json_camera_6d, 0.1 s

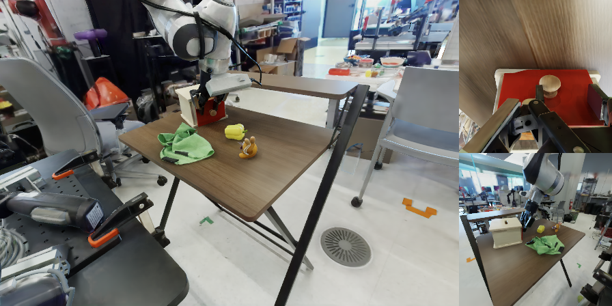R -74 -154 791, -15 60 79, -84 34 -42, 52. Camera 335, -9 -85 -52
{"arm": {"position": [-0.074, -0.154, 0.791], "rotation": [0.518, 0.727, -0.452, -0.842, 0.337, -0.422], "gripper": 0.052}}

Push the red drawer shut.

{"arm": {"position": [-0.065, -0.152, 0.802], "rotation": [0.501, 0.728, -0.468, -0.855, 0.330, -0.400], "gripper": 0.053}}
